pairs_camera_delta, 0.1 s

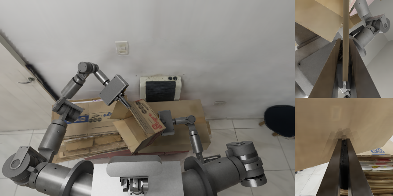R 4 181 1215, -99 12 -3, -12 -86 49, 0. L -107 45 1002, 68 73 -11, 68 -68 -27, 2. Camera 1431, 0 -50 -87

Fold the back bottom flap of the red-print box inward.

R: position x=-15 y=+10 z=-5 rotation rx=-0.1 ry=-0.1 rz=-0.1 | L: position x=+0 y=+0 z=+0 rotation rx=-0.1 ry=+0.1 rz=+0.0 grip=-2
